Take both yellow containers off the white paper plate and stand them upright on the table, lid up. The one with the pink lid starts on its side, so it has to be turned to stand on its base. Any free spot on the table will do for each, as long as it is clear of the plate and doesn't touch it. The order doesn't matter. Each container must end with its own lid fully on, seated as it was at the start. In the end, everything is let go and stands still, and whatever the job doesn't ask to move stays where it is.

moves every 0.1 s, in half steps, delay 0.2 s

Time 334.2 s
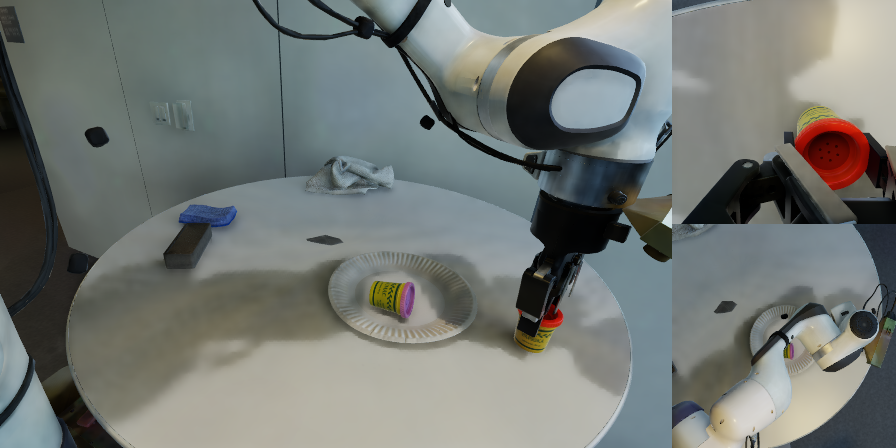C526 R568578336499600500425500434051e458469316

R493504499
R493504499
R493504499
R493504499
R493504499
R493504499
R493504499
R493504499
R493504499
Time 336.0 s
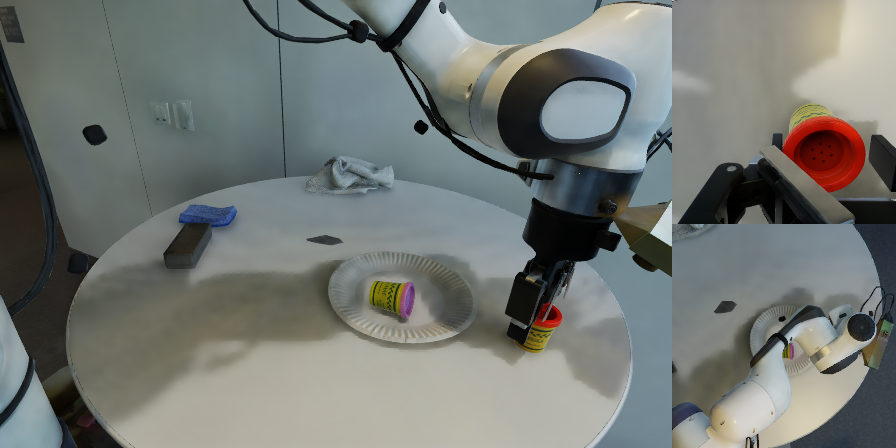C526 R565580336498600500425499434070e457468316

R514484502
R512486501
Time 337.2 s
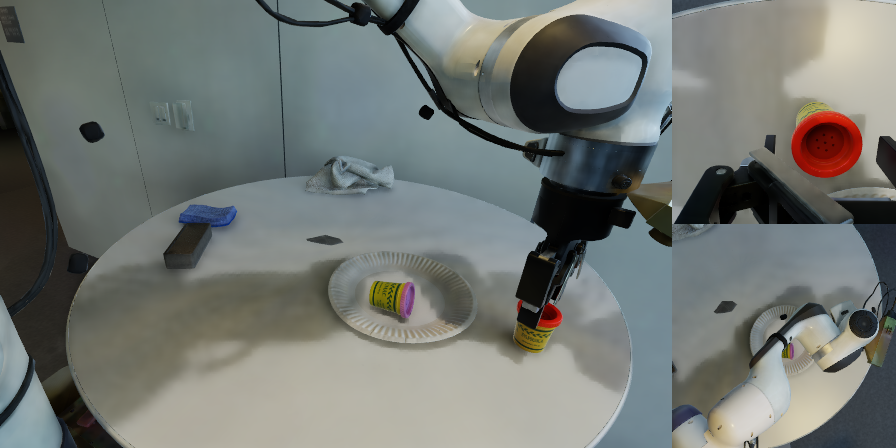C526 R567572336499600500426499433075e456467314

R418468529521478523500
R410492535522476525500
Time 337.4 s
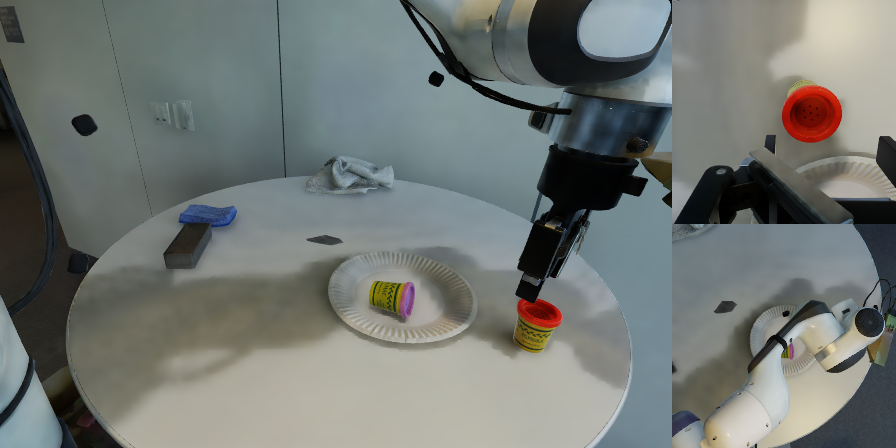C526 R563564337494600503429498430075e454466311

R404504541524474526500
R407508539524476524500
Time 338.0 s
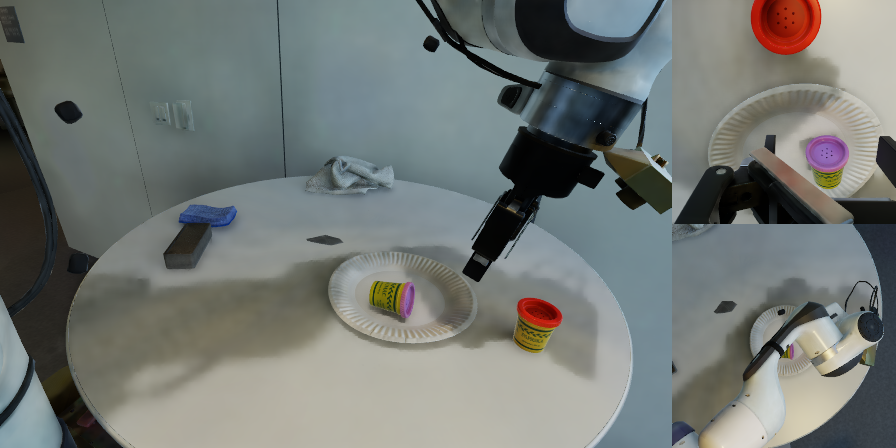C526 R546562343475596512441495419075e450464308

R439516525518488513500
R447518523517490511500
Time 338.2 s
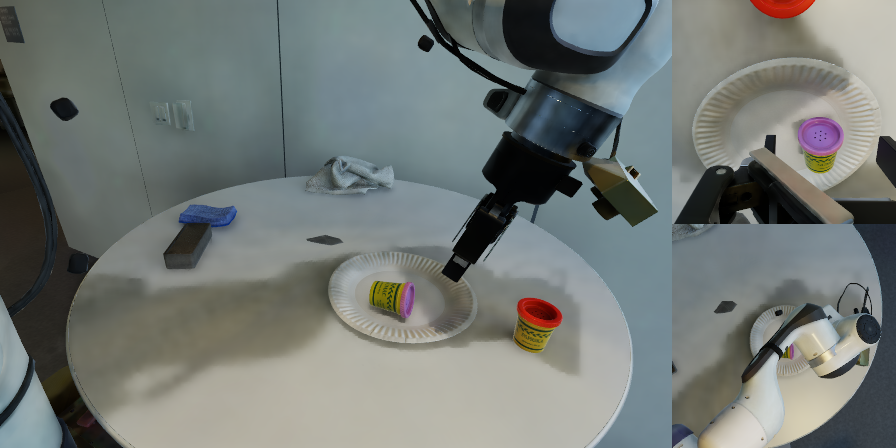C526 R540563345470594514445495417075e449464307

R450520521516490510500
R455520521515490508500
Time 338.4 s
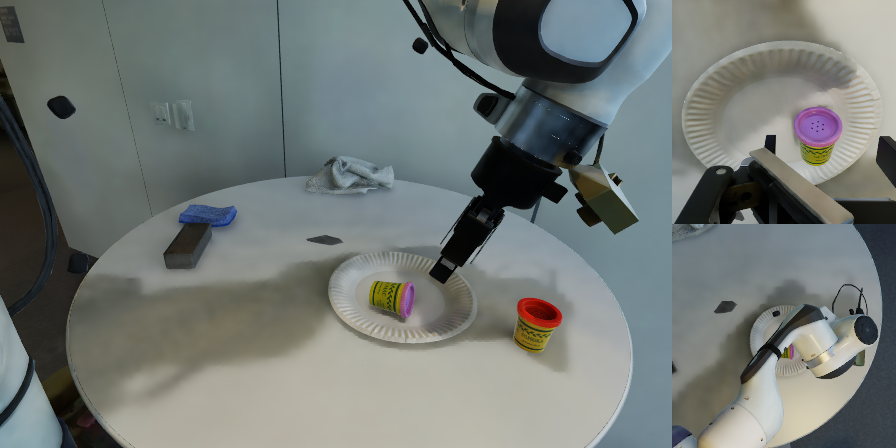C526 R536564346466593516448495415075e449463307

R460516518515492508500
R464514518514494506500
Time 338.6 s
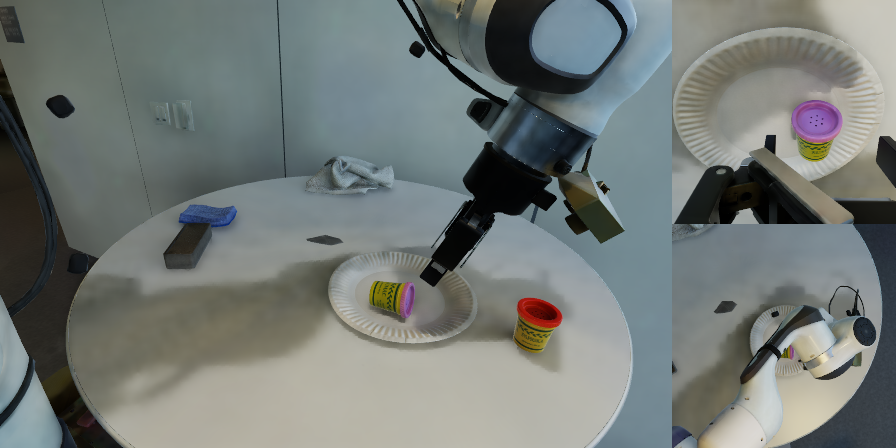C526 R534566346465592516449496414075e448463307

R468510517512494505500
R469510518512494505500
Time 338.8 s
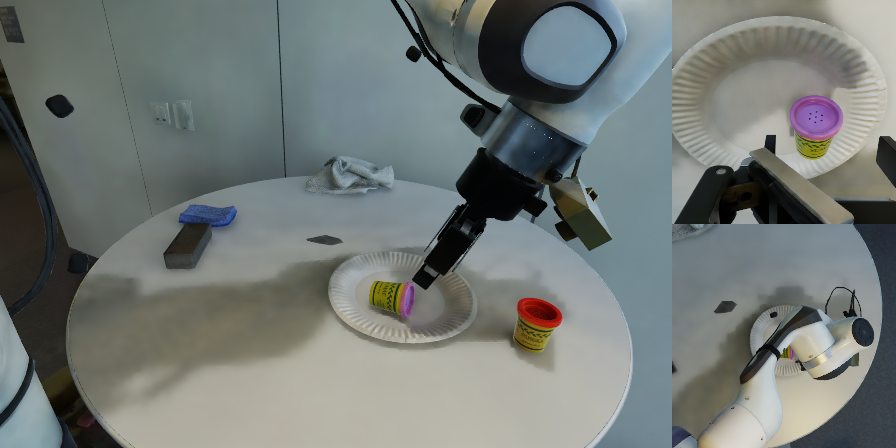C526 R532567347463591517451496413075e448463307

R469510518512494505500
R472508519512496505500
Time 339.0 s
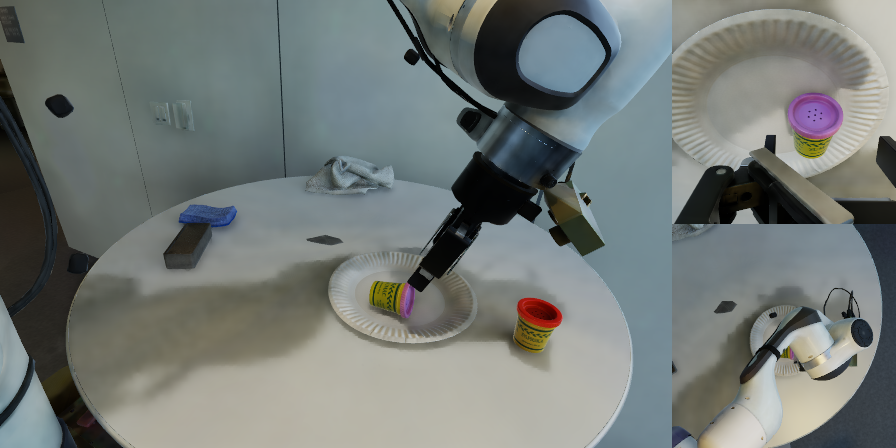C526 R531568347462591517451496413075e448463307

R477506516511496503500
R482502514511498503500
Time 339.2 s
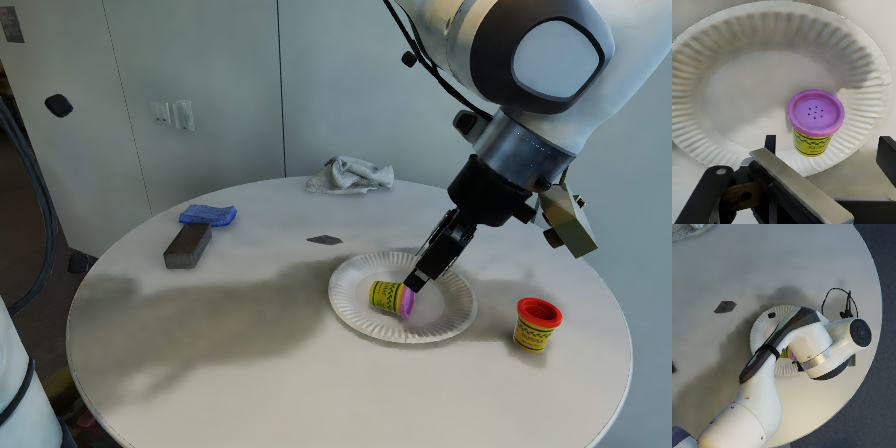C526 R530569348461590517452496412075e448463307

R486500512510498502500
R486498512510498502500
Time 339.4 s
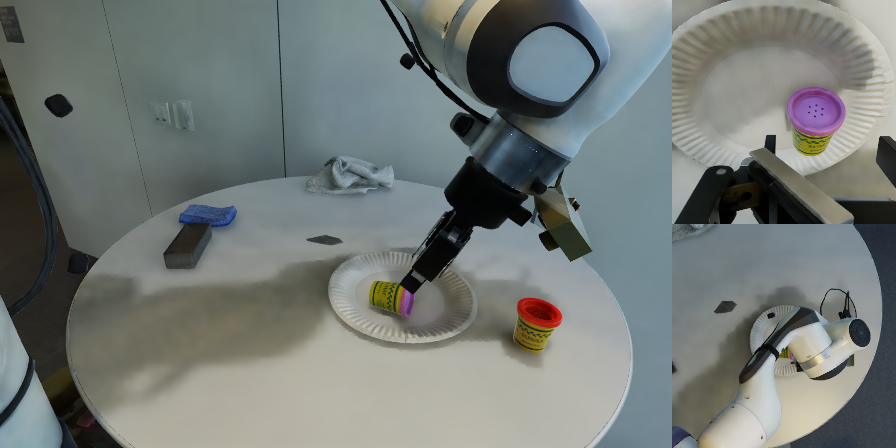C526 R529569348460590517453496412075e448463307

R488500511510498502500
R488500508510498502500
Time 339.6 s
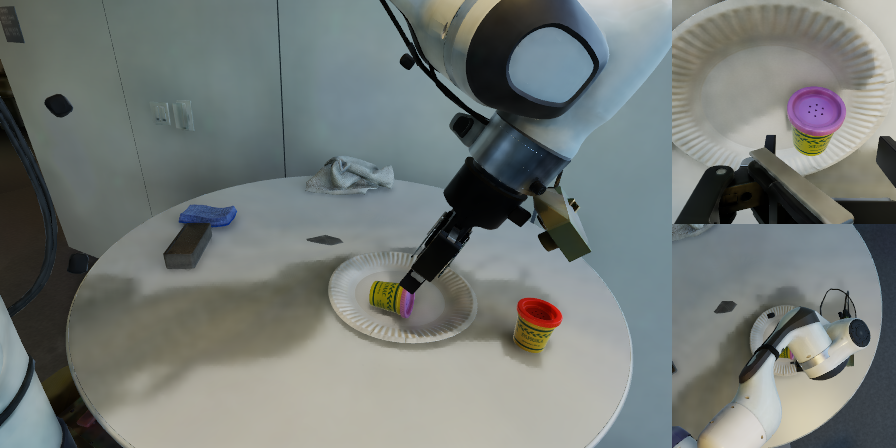C526 R529569348460590518453496412075e448463307

R494500505507500501500
hold
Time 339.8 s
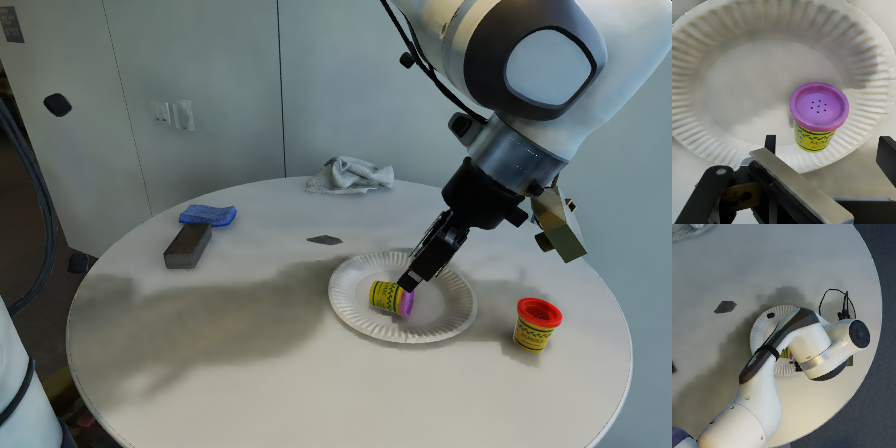C526 R528569349460589519453498412075e448463306

hold
hold
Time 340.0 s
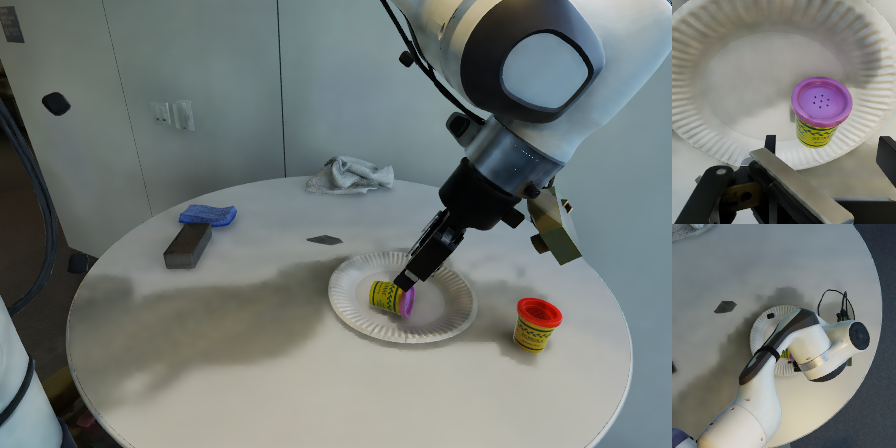C526 R527569350459589521454500411075e448463306

hold
hold
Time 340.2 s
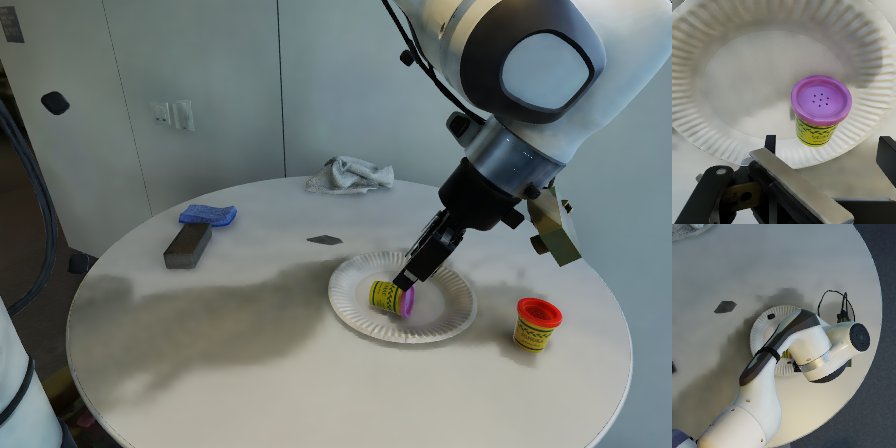C526 R527569350459589522454500411075e447463306

hold
hold
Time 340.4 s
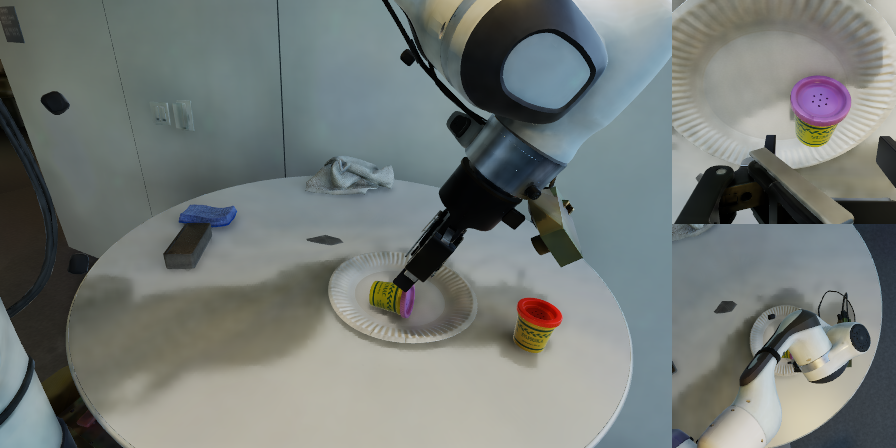C526 R527569350459589522453500412075e447463306

hold
hold
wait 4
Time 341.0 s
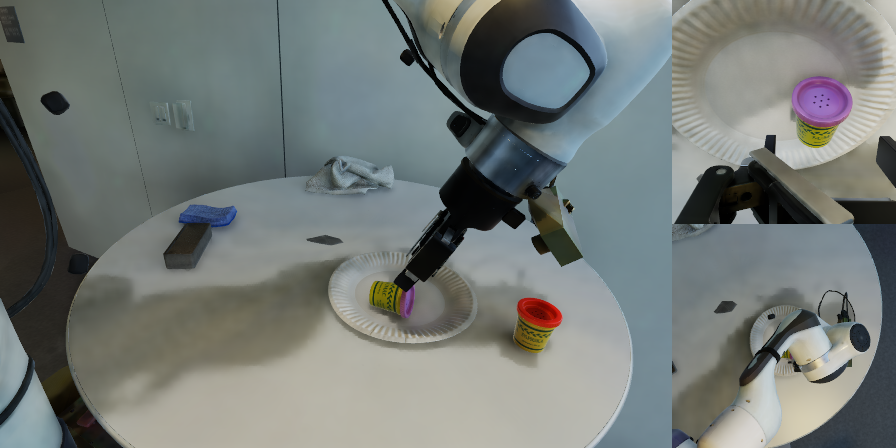C526 R527569350459589522453500412075e447463306

R490520503
R481538507
R481538507
R478540509499500503500
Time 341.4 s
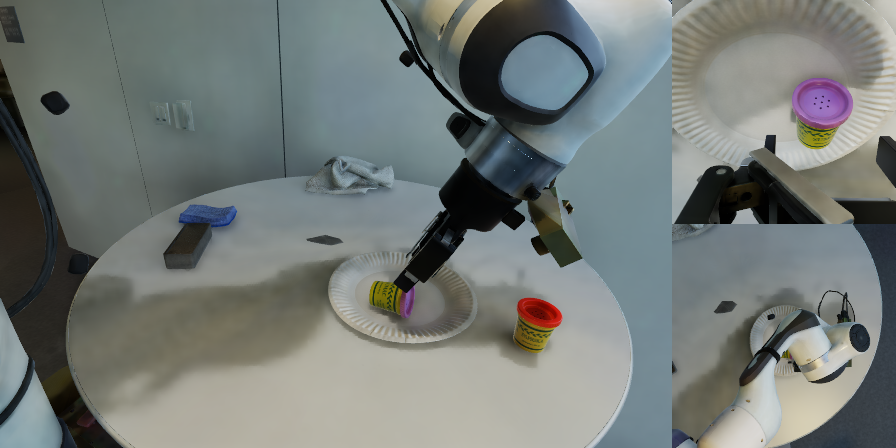C526 R527570350460589522453501412075e447463306

R482536509
R485534510
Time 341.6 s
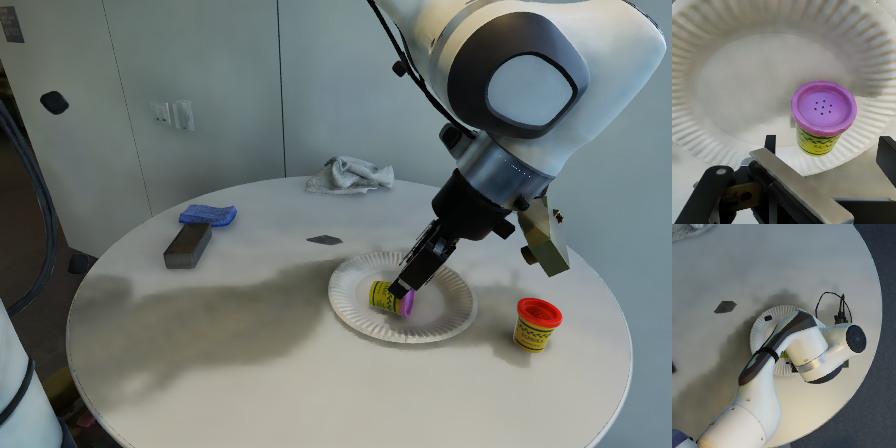C526 R525574350459589522453500412075e447463306

R488532508
R491528509
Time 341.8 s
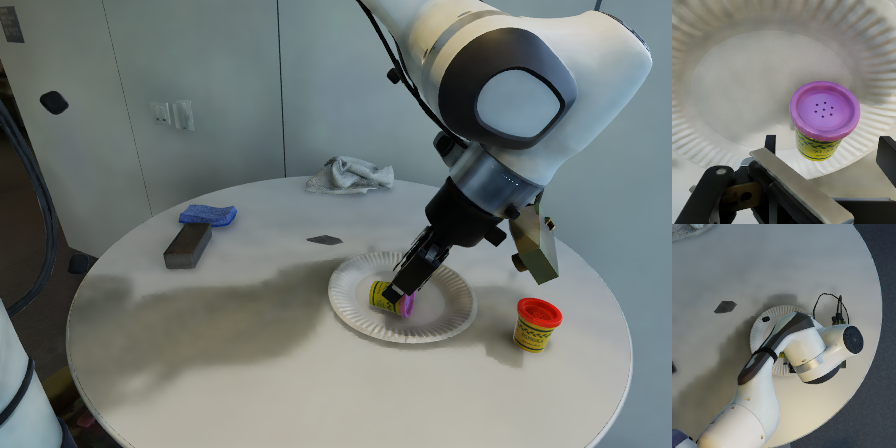C526 R523576351459589522453500412075e447463306

R493524508
R495522507
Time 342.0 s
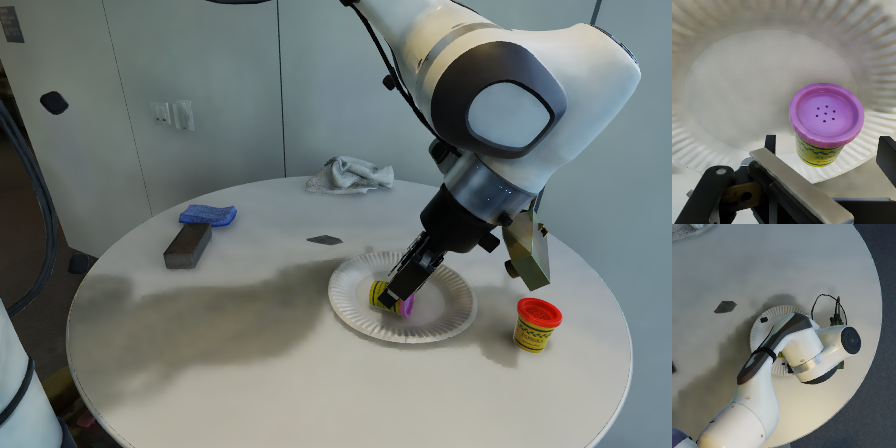C526 R522578351459588522452500412075e447463306

R495522507
R493522508
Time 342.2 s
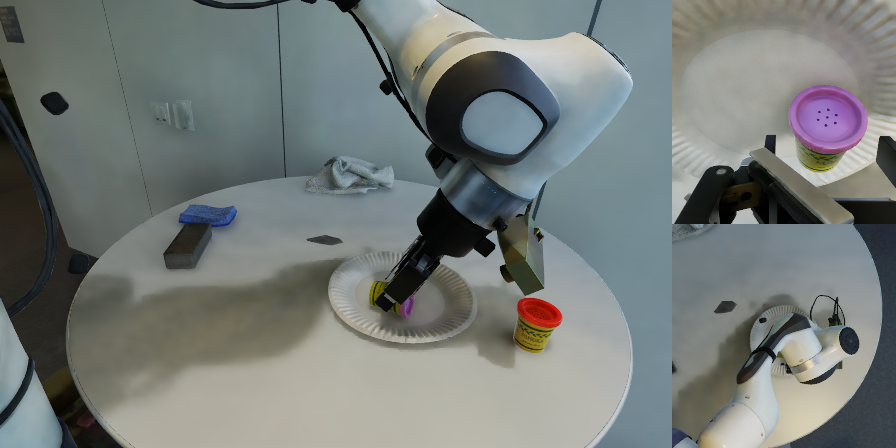C526 R522579352459588522452500412075e447463307

R495518507
R498512505
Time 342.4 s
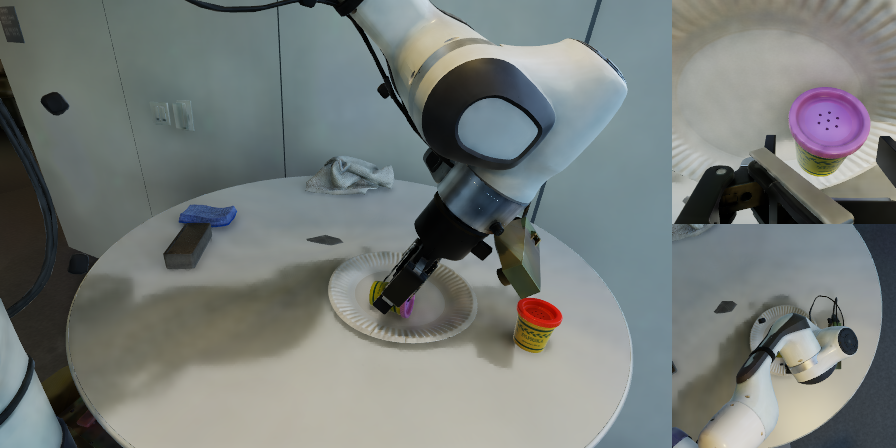C526 R521580352459588522452500412075e448463307

R501508506
R503506505
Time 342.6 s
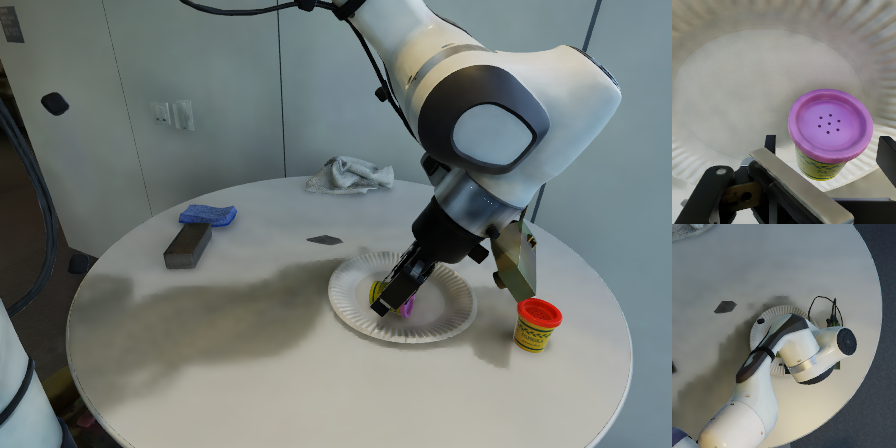C526 R521581352459588522452500412075e448463307

R503506505
R503506505
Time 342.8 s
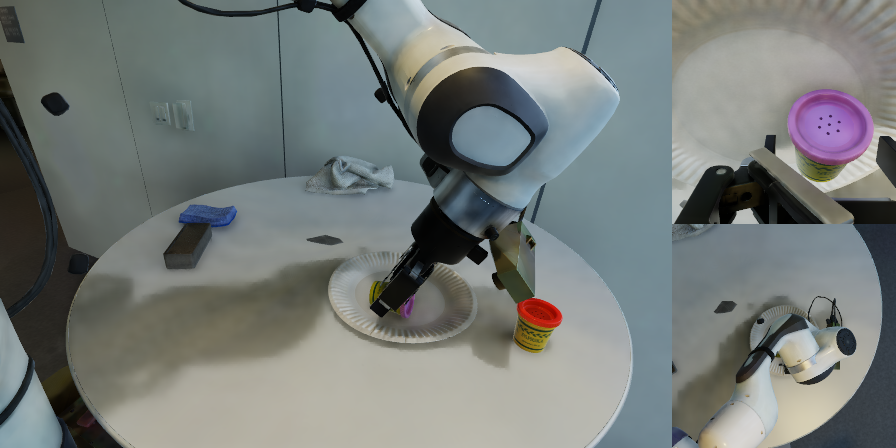C526 R521582352459588522452500412075e448463307

R502504504
R504504503
R504500500
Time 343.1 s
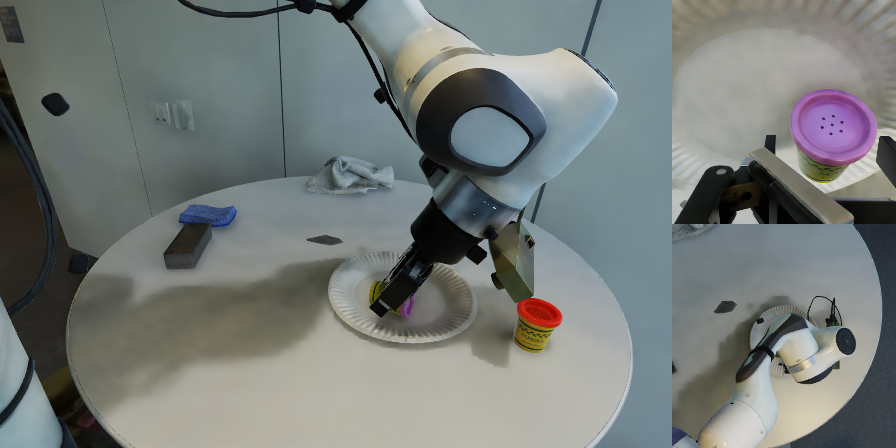C526 R520582353459588522453500412075e448463307

R505498497
R505496497
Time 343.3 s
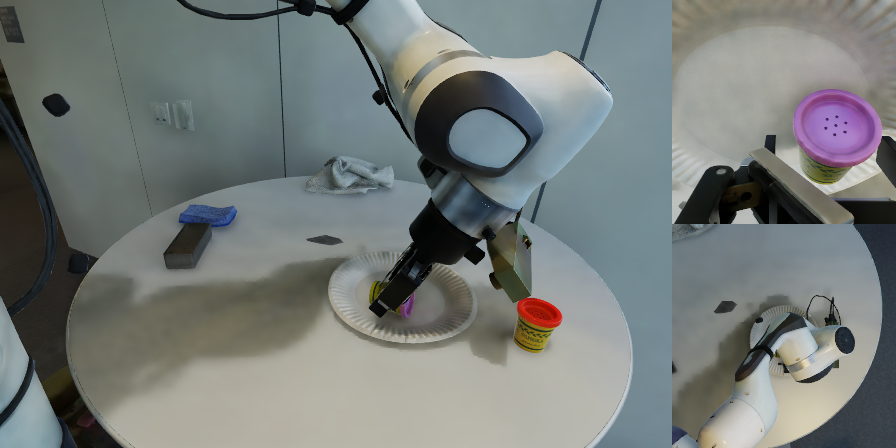C526 R520583353459588521453500412075e448463308

R504496498
R503496501
